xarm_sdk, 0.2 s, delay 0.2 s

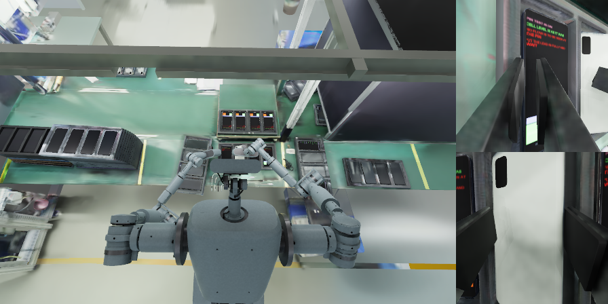R 566 -75 43, 34 12 -93, -1 -99 -14, 55. L 568 76 42, 40 -54 -74, -1 -81 58, 9. Camera -21 24 1359, 42 0 -91, 1 -100 1
right.set_servo_cartesian([565.9, -74.6, 42.9, -171.7, -19.7, -3.6])
right.set_gripper_position(534)
left.set_servo_cartesian([567.6, 75.7, 42.3, 141.7, -19.4, 13.9])
left.set_gripper_position(88)

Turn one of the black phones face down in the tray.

right.set_servo_cartesian([565.3, -84.4, 45.2, -171.8, -19.9, -3.4])
right.set_gripper_position(533)
left.set_servo_cartesian([566.5, 76.6, 40.4, 143.0, -19.1, 13.5])
left.set_gripper_position(94)
